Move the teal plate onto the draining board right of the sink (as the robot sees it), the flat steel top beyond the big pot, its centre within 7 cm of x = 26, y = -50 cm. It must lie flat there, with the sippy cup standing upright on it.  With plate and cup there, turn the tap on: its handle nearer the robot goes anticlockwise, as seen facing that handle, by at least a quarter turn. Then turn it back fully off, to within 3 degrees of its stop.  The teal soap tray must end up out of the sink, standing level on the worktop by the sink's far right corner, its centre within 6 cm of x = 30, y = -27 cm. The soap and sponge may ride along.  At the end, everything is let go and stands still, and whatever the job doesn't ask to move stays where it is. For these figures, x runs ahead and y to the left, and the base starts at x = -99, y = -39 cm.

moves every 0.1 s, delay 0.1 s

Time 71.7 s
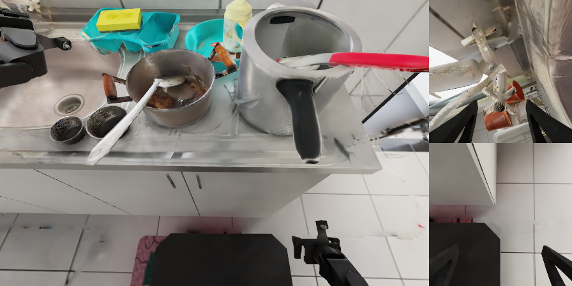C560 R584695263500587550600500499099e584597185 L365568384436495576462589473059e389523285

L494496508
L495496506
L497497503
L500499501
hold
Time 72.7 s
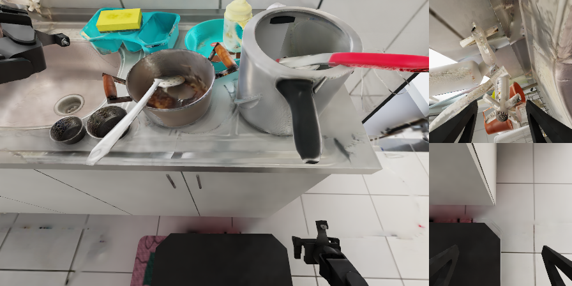C560 R584695263500587550600500499099e584597185 L364567386435495576463589474059e390523287

L499498500
hold
L499498500
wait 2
L500498500
L501499500
L501499500499500500495
L501500500499500500495
L501499500500500500490
L502501500500500500490
L502501500499500500490
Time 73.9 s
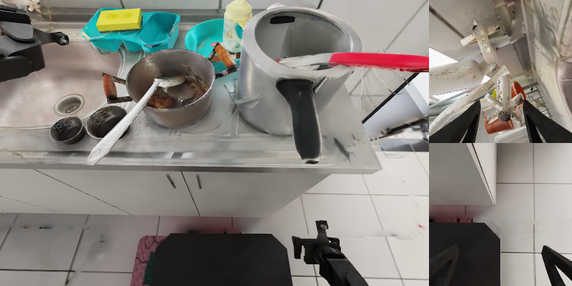C560 R584695263500587550600500499099e584597185 L364566386435496576463589473049e390523287

L502502500499501500490
L501501500500501500490
L500500500500500500490
L500501499499500500490
L501501500500500500490
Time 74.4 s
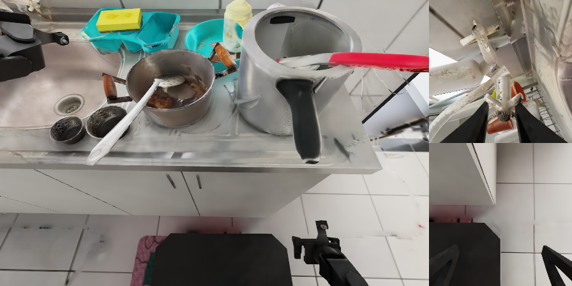C560 R584695263500587550600500499099e584597185 L364566386435496576463589473031e390523287

L501500500500500500490
L501500500500500500495
L501500500500501500490
L501500501500501500495
L501500500500500500495
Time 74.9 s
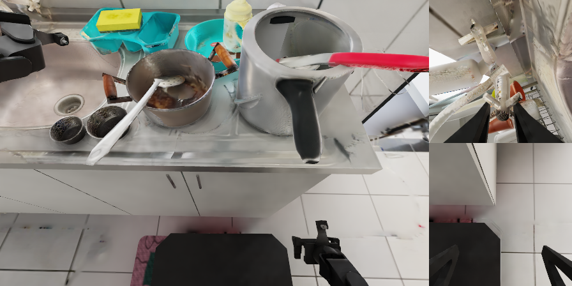C560 R584695263500587550600500499099e584597185 L363566386434496575463589473028e390523287

L501500500506501493495
L501500500512501486505
L501498501521501476500
L501499501527501469500
L501498501530501466500
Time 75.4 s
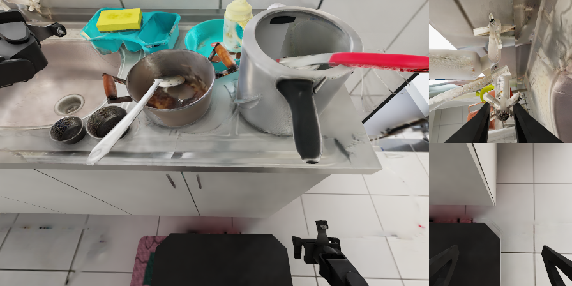C560 R584695263500587550600500499099e584597185 L363566386435496576488599494028e389527285

L502500501531501464500
L502499501531501464500
L502500501531501464500
L502501501530502465500e503533491
L502500501529502466500e504534489
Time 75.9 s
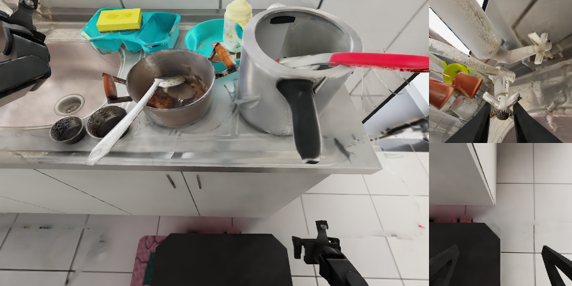C560 R584695263500587550600500499099e584597185 L363566385435496576549574545027e389540282

L501500501524501470500
L501501501519500476500
L501501501513501484500
L502501501508501489500
L501502501504501494500
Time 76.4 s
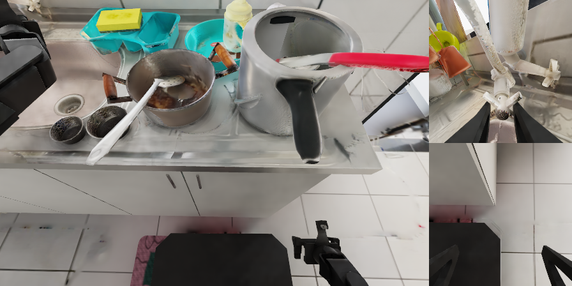C560 R584695263500587550600500499099e584597185 L363566385435496576571529564027e391551279

L501502501501501497500
L501502501
L501502501
L501502501
L501502501
L501502501
L501502501
L501502501
L501502501
L501502501
L501502501
L501502501
L501502501493500506500
L501502501487500513500
L501501501479500524500
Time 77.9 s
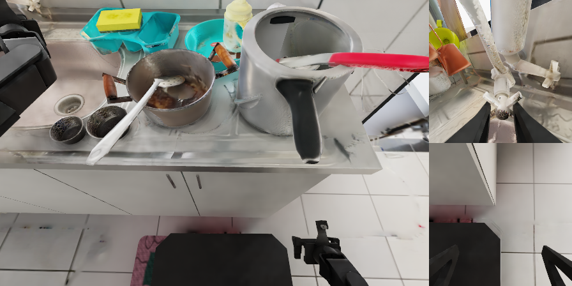C560 R584695263500587550600500499099e584597185 L363566385434497575571532563027e391550279

L501500501472500532500
L501501501469500536500
L500500501468500537500
L500501501467499537500
L500500501467499537500
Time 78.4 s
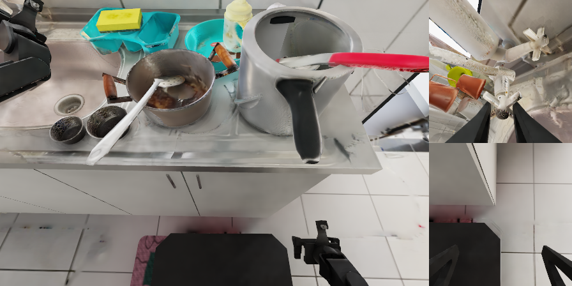C560 R584695263500587550600500499099e584597185 L363566385434496575532589532027e389538282

L499500501468499536500
L498500501470499534500e498479502
L498499500475500528500e498484500
L499500500481500521500
L499499500485500516500
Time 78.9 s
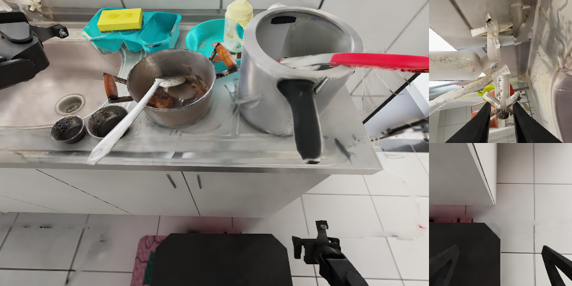C560 R584695263500587550600500499099e584597185 L364566386434496575475596484027e388528284

L498499500489500512500
L499499500492500510500
L499499500493500509500
L499499500495500507500
L499499500497500504500
